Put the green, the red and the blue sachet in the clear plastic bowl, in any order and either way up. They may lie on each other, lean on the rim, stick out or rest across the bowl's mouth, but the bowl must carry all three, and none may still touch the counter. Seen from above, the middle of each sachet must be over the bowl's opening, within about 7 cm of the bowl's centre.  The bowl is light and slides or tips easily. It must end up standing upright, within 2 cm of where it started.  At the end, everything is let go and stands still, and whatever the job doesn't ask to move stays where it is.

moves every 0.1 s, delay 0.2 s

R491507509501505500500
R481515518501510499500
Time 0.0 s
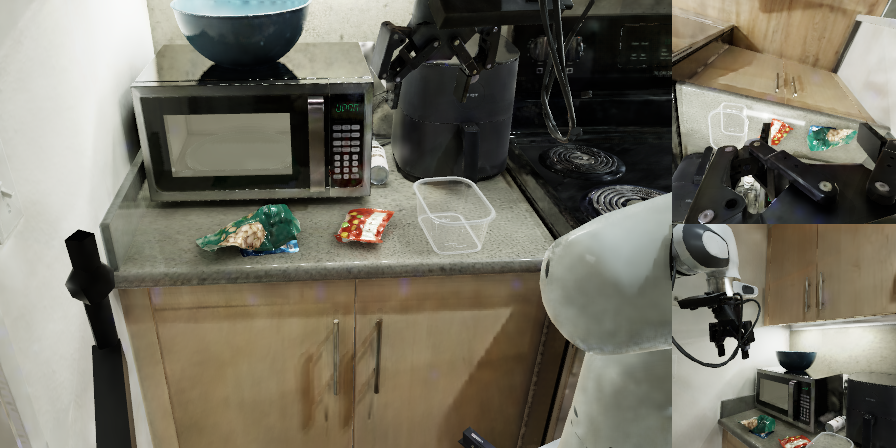C531 R524568433492597522405499468088e584502310

R474521526502514499500
R470526531502517498500
R469527535501518498500
R469525537501519498500
R476518531501515499500
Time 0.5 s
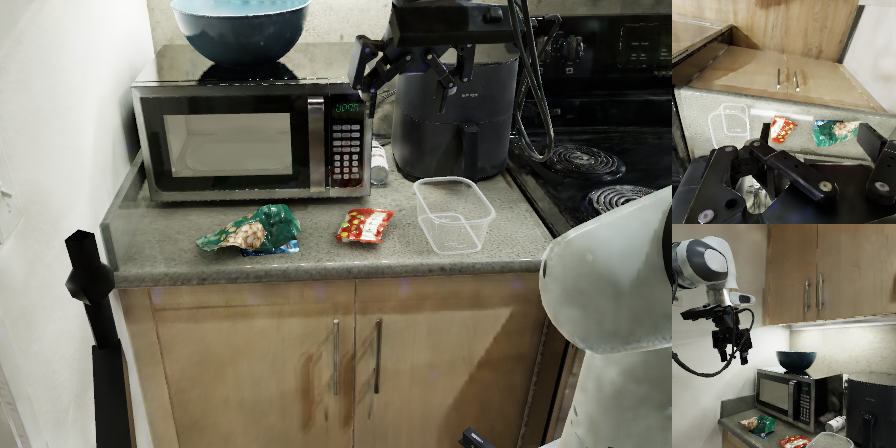C531 R517574437495597524402500480088e579498316

R476518532502515499500
R475518533502516498500
R472520535503517498500
R476517530502514498500
R475518531502514499500
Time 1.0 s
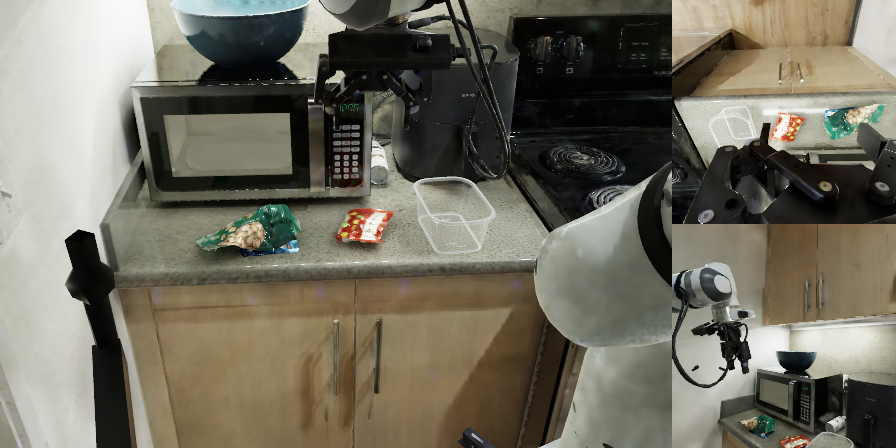C531 R508582447502596526400502500088e567492329

R474519533502515499500
R471521536503517499500
R474518530502514500500
R472520531501514500500
R471521532501515500500
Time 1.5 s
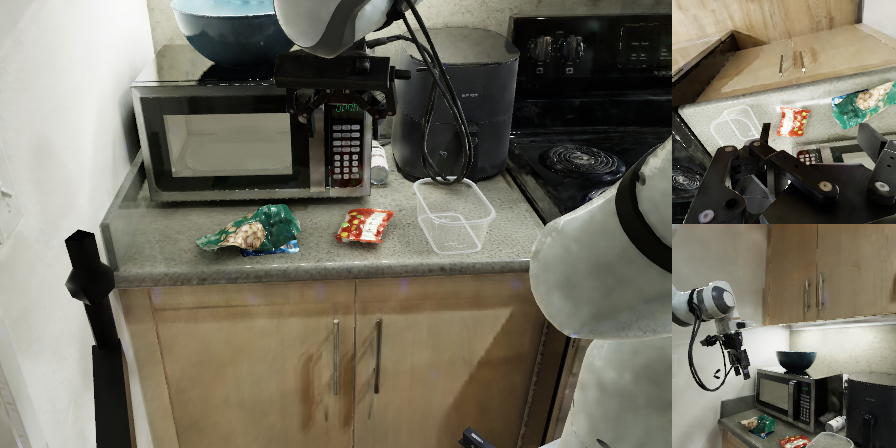C531 R499589456509596528402504518088e559490344

R469522535502517500500
R474519528501514500500
R474520528500515500500
R474520530500516499500
R471521532501518498500
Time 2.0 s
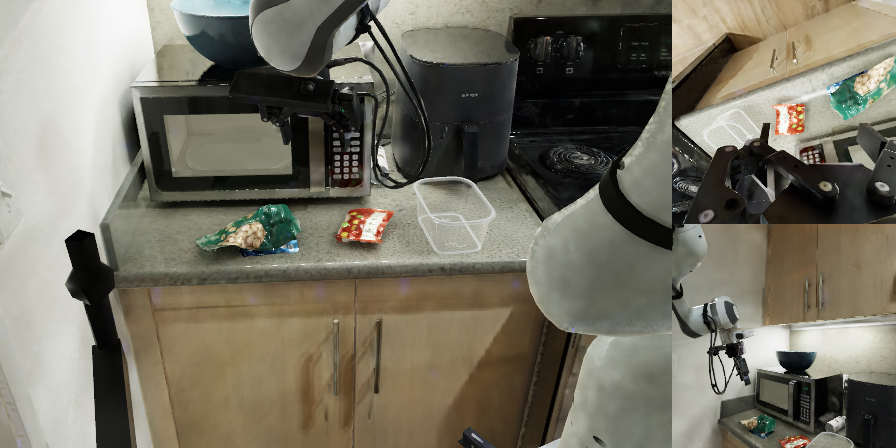C531 R489597465513595529406503534088e554491363

R476518526500514499500
R473520526500515499500
R472521527500516498500
R469523530501518498500
R474519525501515498500
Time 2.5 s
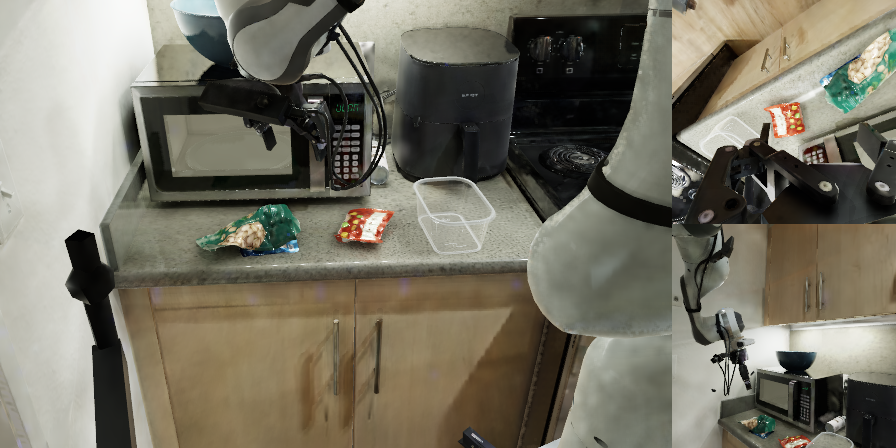C531 R481604475519594528413502550088e550497382

R474522527501515498500
R474522529501516498500
R471523533501518497500
R476519527501515497500
R474523528501515497500
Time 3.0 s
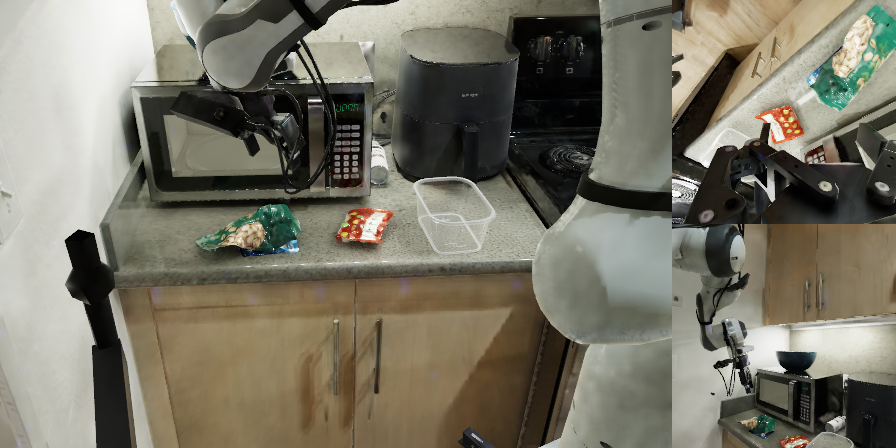C531 R472610482523594526423502563088e544505395

R474525529502516497500
R472527531502518497500
R477522526502514497500
R477526526502515497500
R478529526502516497500
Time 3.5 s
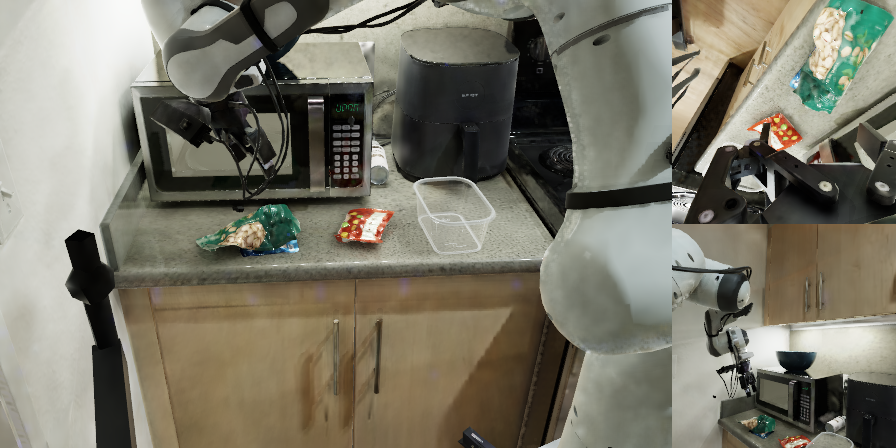C531 R462619492530593522437502578088e533521407

R478530527502517497500
R480528523502515498500
R484528518501513498500
R489525513501512499500
R492522510501511499500
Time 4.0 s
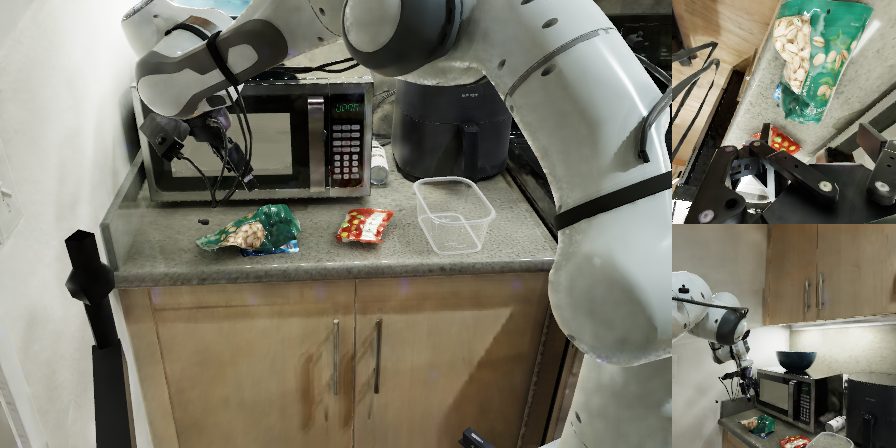C531 R455629500535592518451501587088e521540412

R494518507501509499500
R495515504500508499500
R496512502500507499500
R496511500500507499500
R496511500500506500500
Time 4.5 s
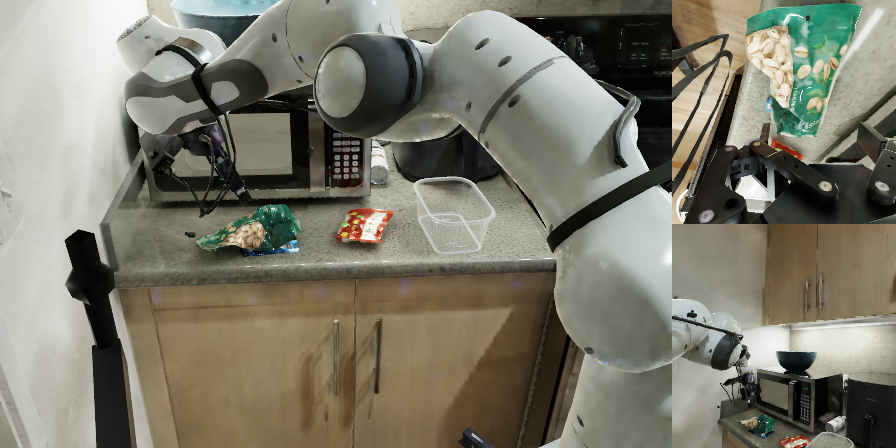C531 R452636504538591517459500591088e514556412

R496511500499505500500
R497510499499504500500
R499507499499503499500
R500503498
R500501497
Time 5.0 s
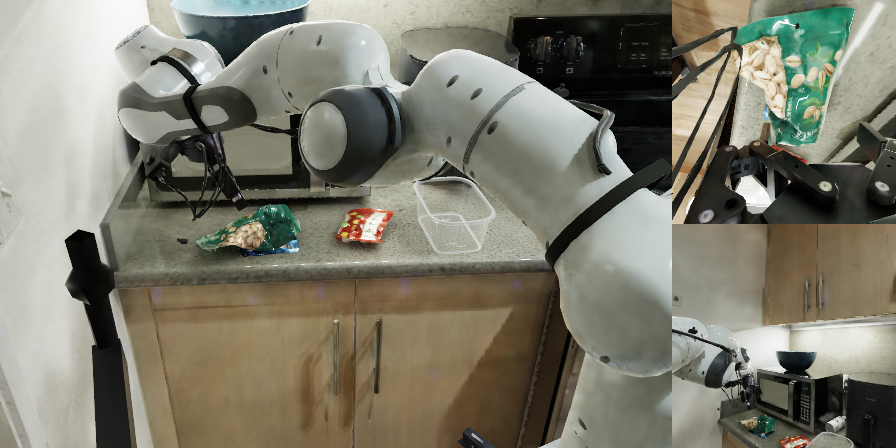C531 R451639505538591516465499593088e511568411

R501499496497501499500
R501499495497501499500
R501499497497500498500
R501500498
hold
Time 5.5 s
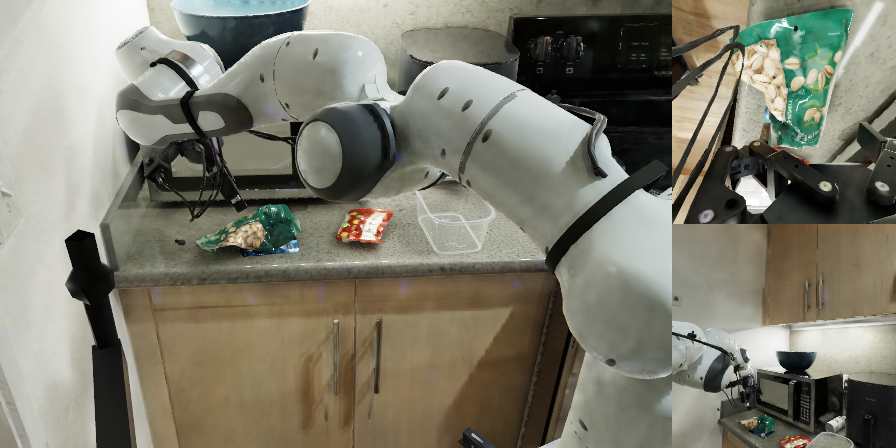C531 R451640504538591515466498594088e510571410

hold
hold
hold
hold
hold
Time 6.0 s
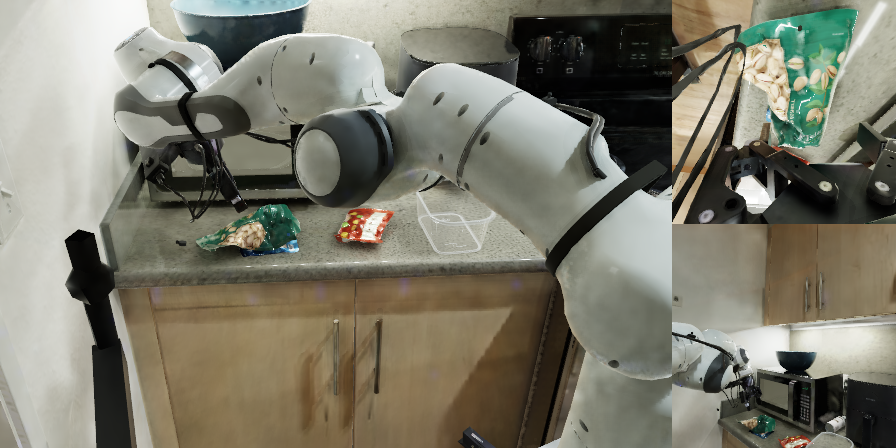C531 R451640504539591515465499594088e509572410

hold
R506513500500499500500
R509523501
R510524500500498500500
R511521500
R512516499
R511514499
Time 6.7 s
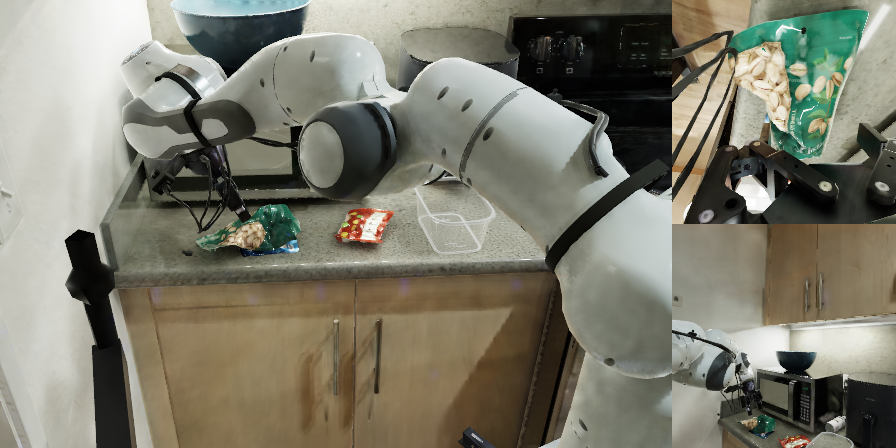C531 R453647505538591514464501593088e511570411

R509515499
R508514500
R506509500
R504507501503500500500
R503504501503500500500
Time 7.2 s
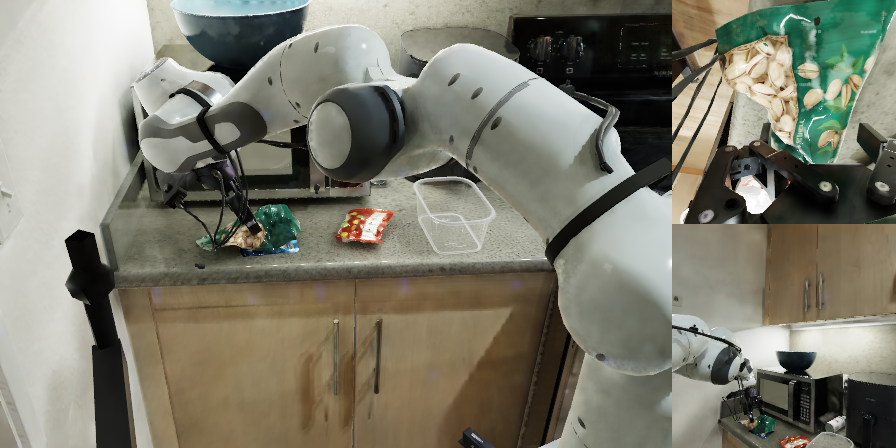C531 R456653505539591513464502593088e513566413

R503504502504500500500
R503505502504500501500
R504506503504500501500
R504504502503500501500
R503501501503500500460
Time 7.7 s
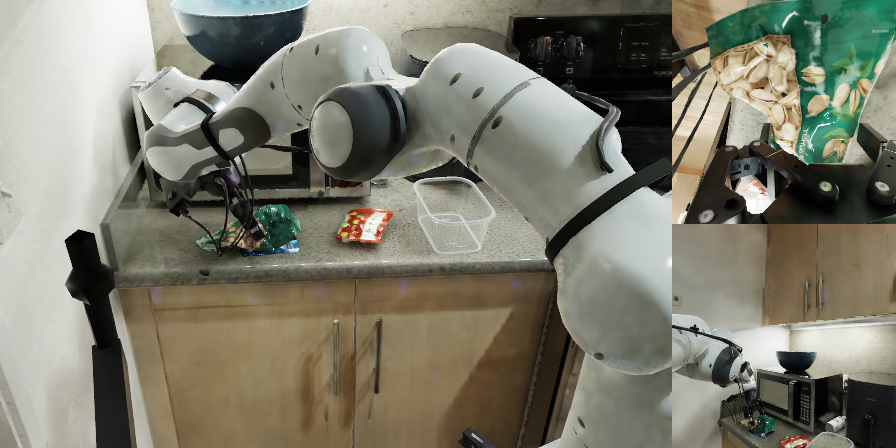C531 R458657505539591514463502593088e514566414

R501498501503500500460
R500496501503500500460
R499495501503500500460
R499495501503500500460
R500497498502500500460
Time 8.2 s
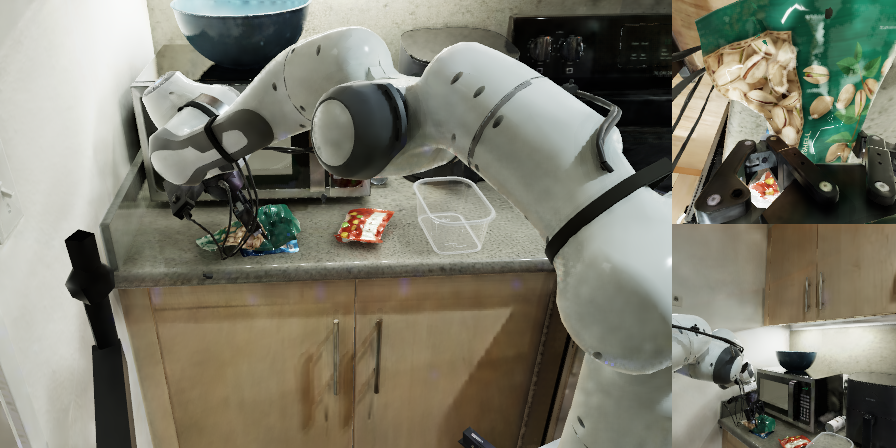C531 R459659505539591513463502593066e514566414

R501500497502500500460
R501502497501500500460
R502501496501500500462
R502501496500500500463
R502501496499500500463
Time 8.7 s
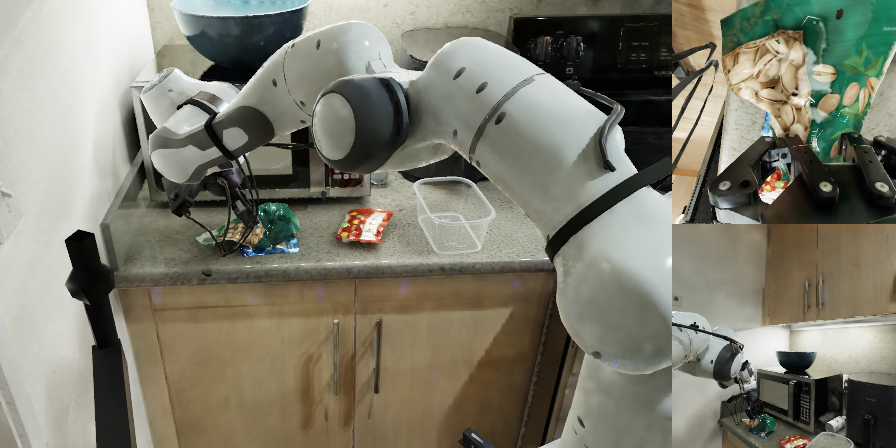C531 R458657506538591516463499593037e515564414

R501501497
R499502498
R499502499
R498501500
hold
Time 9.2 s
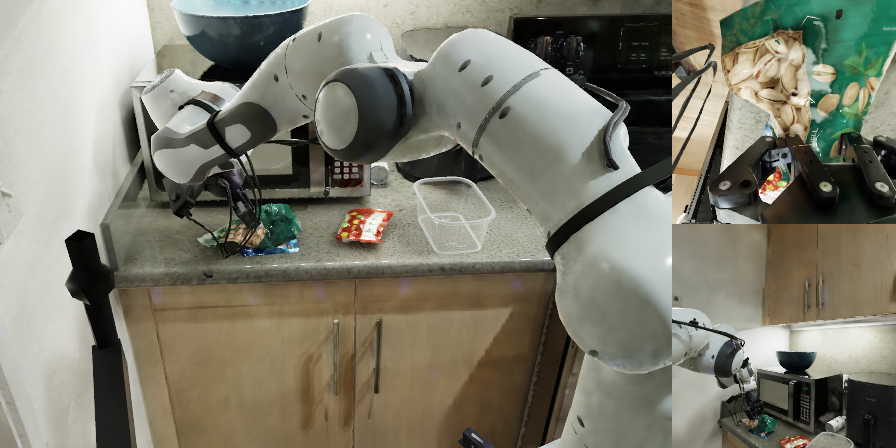C531 R459657505539591516463499593037e515562414

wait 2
R501481499
R504461497
R510442492
R517430486
R518445484
R517466483
R514487484497501498490
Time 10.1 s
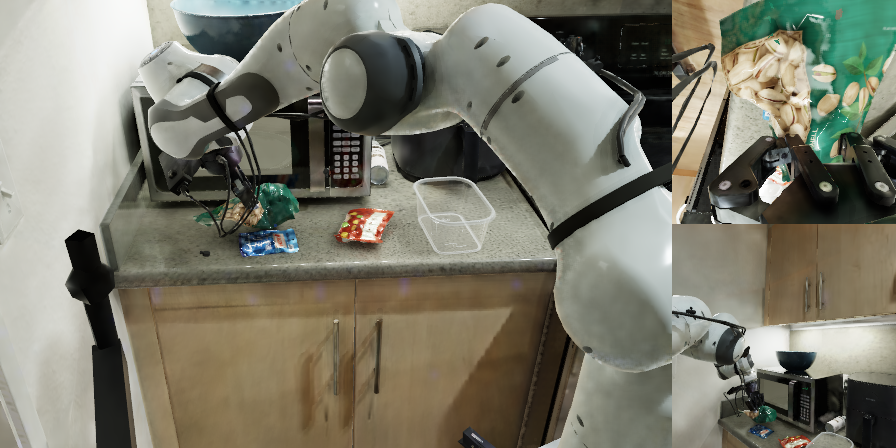C531 R458646506537591518463497593036e517553414

R511499487497501498490
R507503490
R505502494
R503498496
R502496499
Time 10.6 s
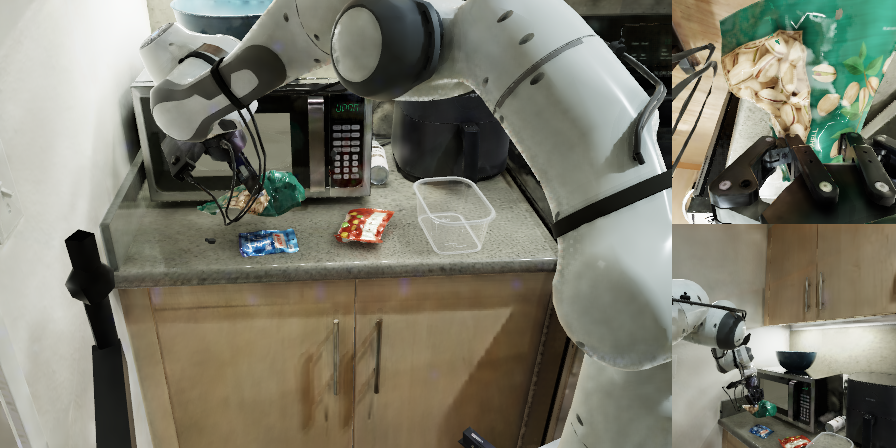C531 R462638503538591517462499592036e520543412

R501495500
R501497501
hold
hold
hold
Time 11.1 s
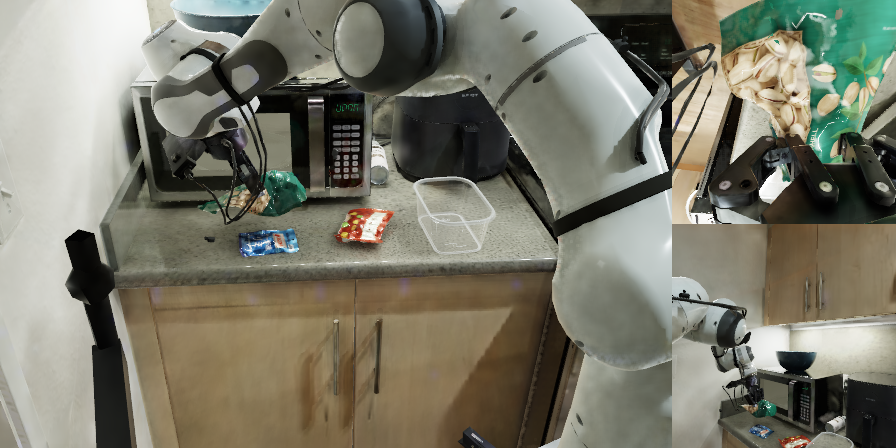C531 R462637502538591516463499593036e520542412

hold
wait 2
R512495497499494502490
R526490494497489503490
R533487493496486505490
R542482491495483506490
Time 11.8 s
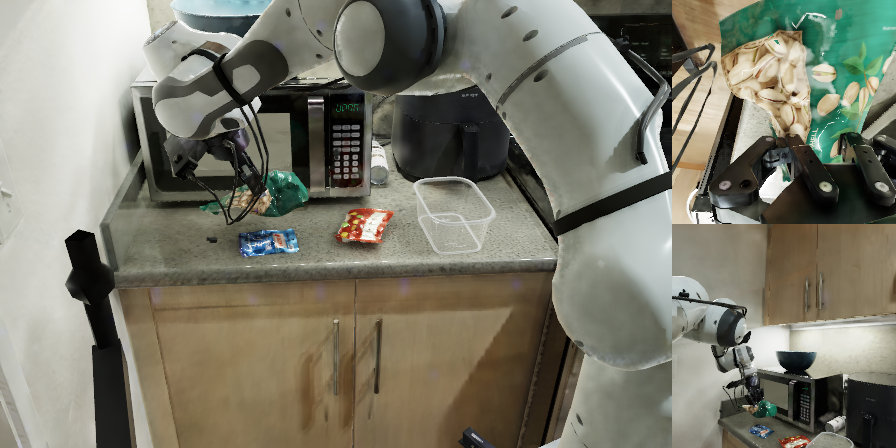C531 R463637502538591515463500593036e520541412

R544479487494481508490
R540481484494481508490
R540480482493480508490
R540480482494479508490
R535481484494480508490
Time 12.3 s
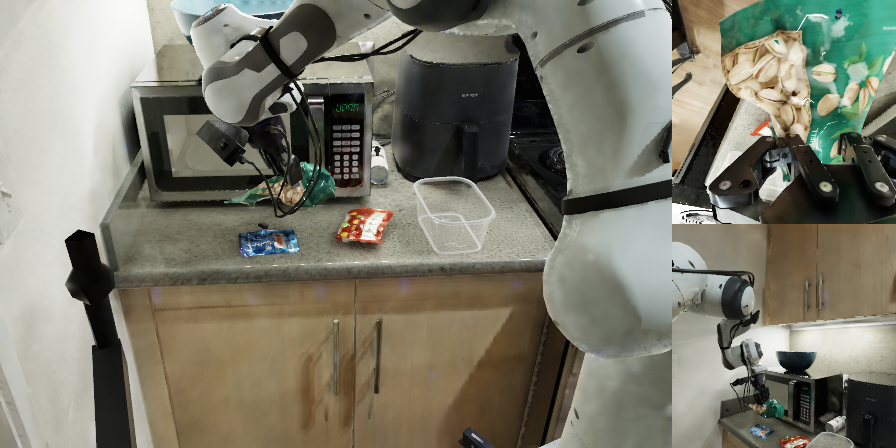C531 R477633502532594516448503586036e532525410

R537481486495480509490
R537481488495479509490
R534482491496480508490
R535482494496479508490
R536483496496479509490
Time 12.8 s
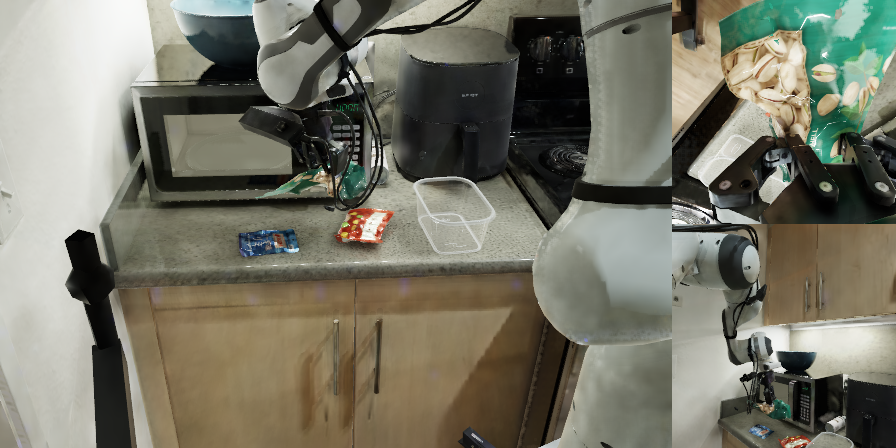C531 R495627497521597512430506571036e547511404

R532484498497480509490
R534485503497479509490
R535486506497479509490
R531487507498480508490
R532489512498480508490
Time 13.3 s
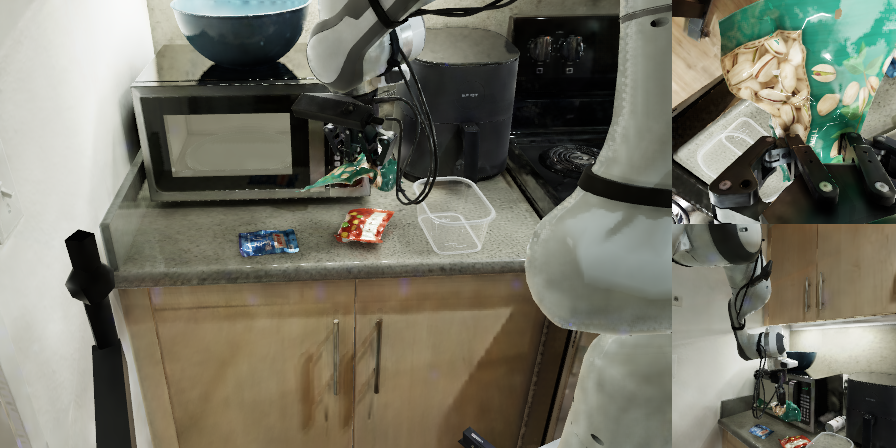C531 R511623496510599506416505555036e557505399

R533490515498479508490
R529491516498480508490
R531492519498480508490
R532492522497479508490
R528493522497480508490
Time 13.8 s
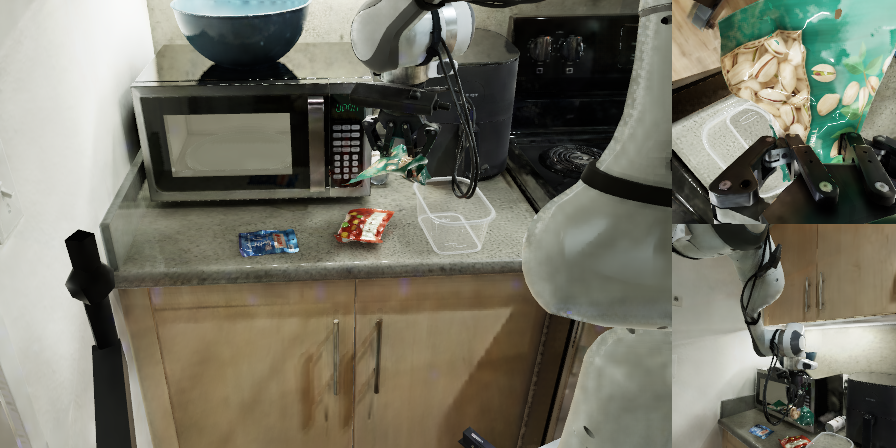C531 R527622499501600501407501536036e564503398

R529494526496480508490
R530497529495480508490
R527499530496481508490
R527507531496480509490
R527515531495480510490
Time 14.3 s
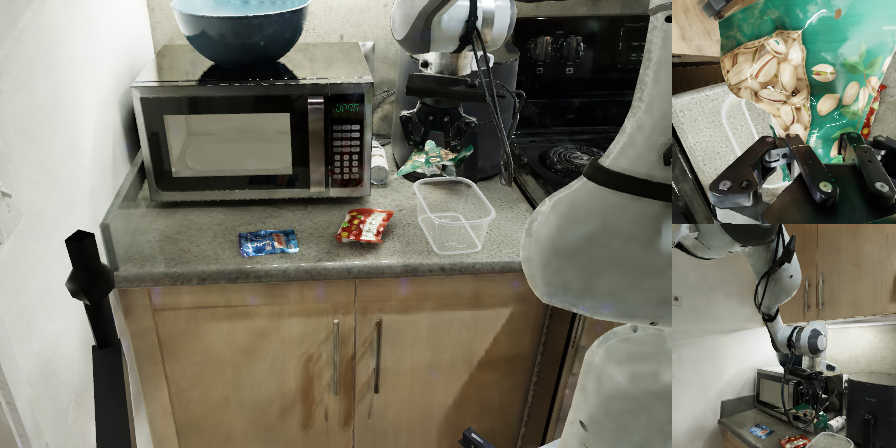C531 R542621502495600494401496515036e570505400

R523517529495481509490
R518526528496482509490
R513534526497483509490
R510535523497485508490
R506535521499489506490
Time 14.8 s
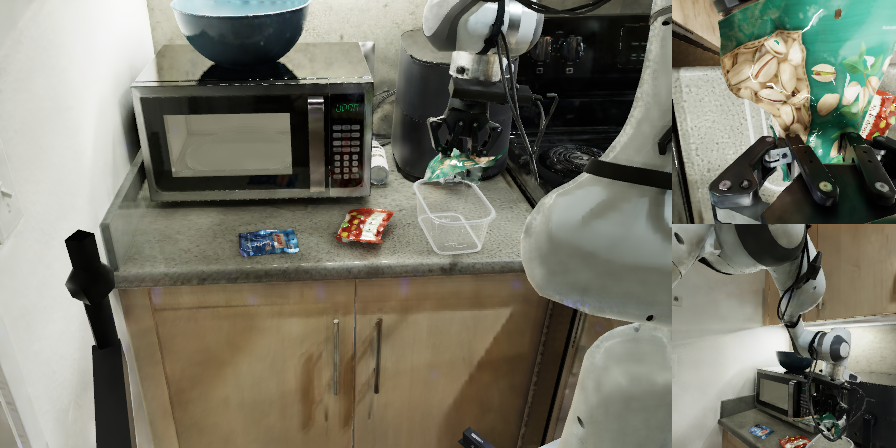C531 R553626507490598486401490497036e576511408

R504530520500493504490
R503525518501495502490
R503520518502496500490
R503515518503497500490
R503512518504497500490
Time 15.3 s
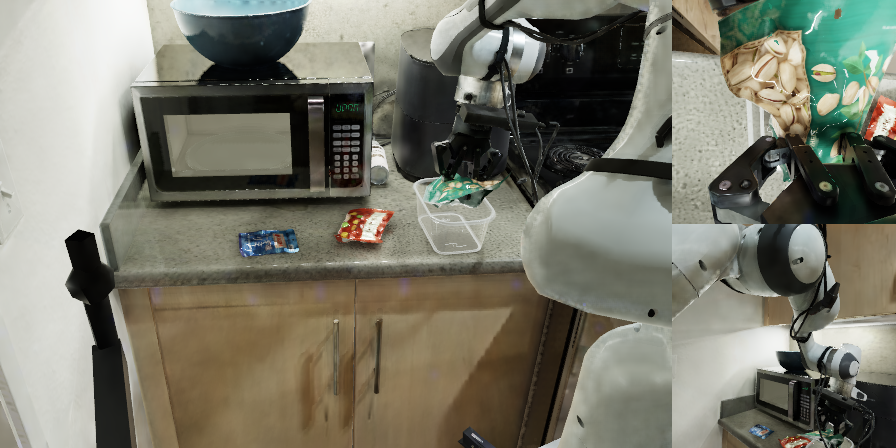C531 R555640508485597479402482487036e580521416

R503511518505497499490
R503511519505497499490
R503512519505497499490
R502512518505498499490
R502512519505498499490
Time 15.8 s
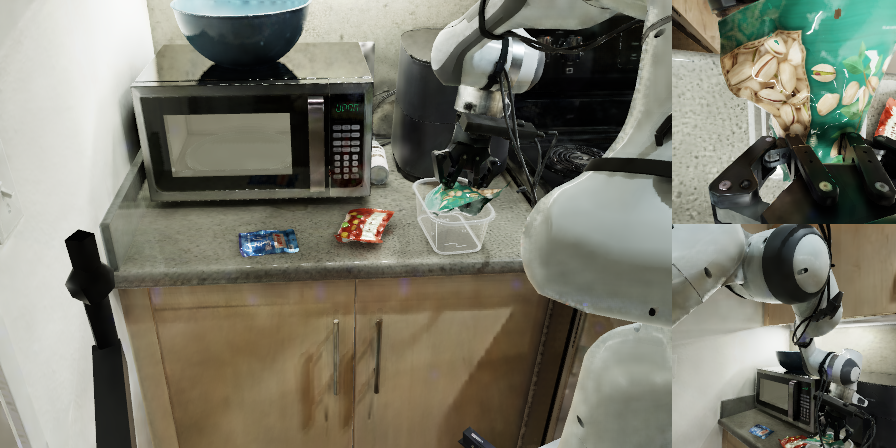C531 R555644508485596478403482487036e581523417

R502509518505497499534
R502506518505497499534
R501504518505497499534
R501503518505497499526
R501503518505497499517
